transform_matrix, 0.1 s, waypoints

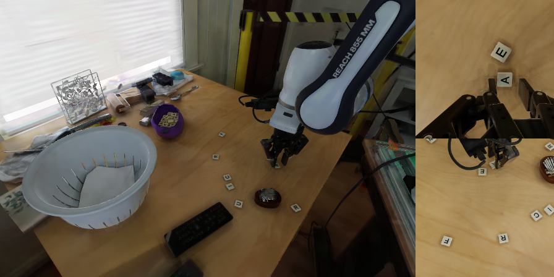R 390 -67 24, 0 0 -100, -89 -45 0, 33. Camera 478 464 516, 19 -75 -64, -97 -26 2
matrix: 0.454 -0.891 -0.001 0.390 -0.891 -0.454 0.002 -0.067 -0.002 0.000 -1.000 0.024; gripper: 0.033

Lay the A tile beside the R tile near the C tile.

matrix: 0.455 -0.891 -0.002 0.391 -0.891 -0.455 0.002 -0.068 -0.003 0.001 -1.000 0.016
